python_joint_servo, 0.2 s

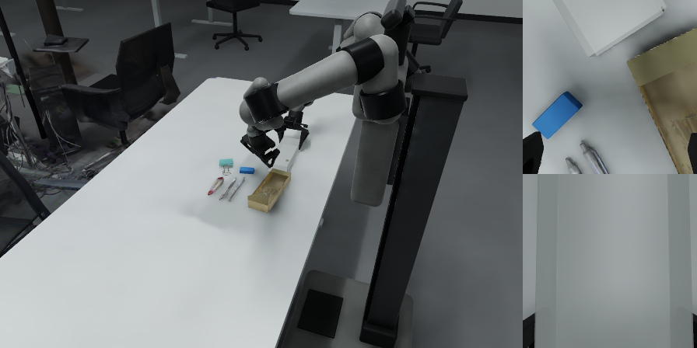R joints -43 73 -77 -90 13 -16 -41, 312 -284 20, 0 50 -87, 100 -1 0, 75. L joints -71 27 -92 -102 11 24 -40, 350 -55 96, -4 -32 -95, -84 53 -14, 89. Camera -34 1058 870, 27 -77 -58, -95 -33 0
right.servo_j([-0.755, 1.278, -1.349, -1.565, 0.227, -0.274, -0.718])
right.gripper.move(0.075)
left.servo_j([-1.231, 0.466, -1.613, -1.772, 0.195, 0.413, -0.693])
left.gripper.move(0.089)

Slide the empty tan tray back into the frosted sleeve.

right.gripper.move(0.068)
left.servo_j([-1.224, 0.517, -1.591, -1.854, 0.326, 0.545, -0.629])
